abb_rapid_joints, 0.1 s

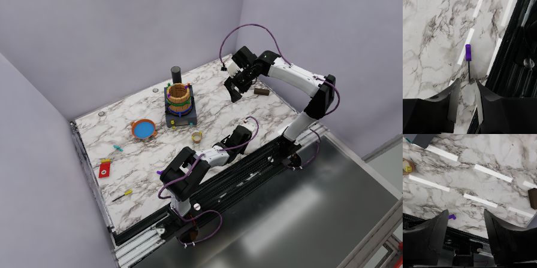R joints 18 83 85 -62 -1 -5, 307 -199 212, 44 18 -88, 41 -91 2, 68. L joints -76 95 50 10 -7 -5, 129 -116 79, 32 -76 -56, -92 -39 0, 28. Camera -183 311 940, 45 -29 -85, -54 -84 0
T_ROB_R: MoveAbsJ [18.2,83.3,84.6,-62.4,-0.9,-5.5], vmax, fine, tool0;
T_ROB_R: g_MoveTo 68.2;
T_ROB_L: MoveAbsJ [-76.2,95.5,50.3,10.3,-7.4,-5.1], vmax, fine, tool0;
T_ROB_L: g_MoveTo 28.0;

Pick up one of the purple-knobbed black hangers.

T_ROB_R: g_MoveTo 68.4;
T_ROB_L: MoveAbsJ [-76.9,98.4,48.8,15.4,-9.3,-6.5], vmax, fine, tool0;
T_ROB_L: g_MoveTo 28.8;
